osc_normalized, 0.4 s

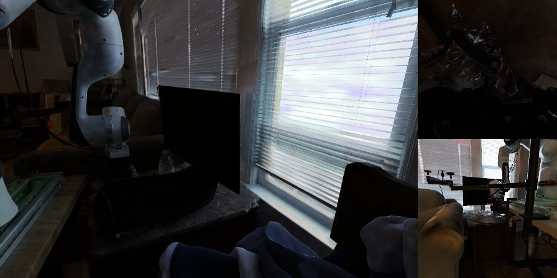R 336 -225 43, -15 0 -99, 85 -51 -13, 57. Camera -486 -344 490, 93 -26 -26, -27 -96 1

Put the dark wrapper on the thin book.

[-0.013, -0.024, -0.067, 0.000, 0.000, 0.000, -0.31]
